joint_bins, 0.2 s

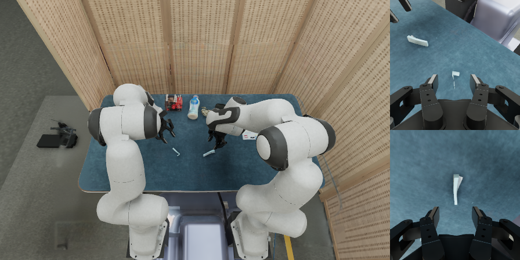R joints -29 8 45 -144 23 142 14, 410 -78 114, -17 30 -94, -88 -47 1, 50. L joints -3 24 8 -118 -33 102 111, 440 170 118, -49 -53 -69, -74 67 1, 50. Camera -183 37 1176, 54 -1 -84, 0 -100 1

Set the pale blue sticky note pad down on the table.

done
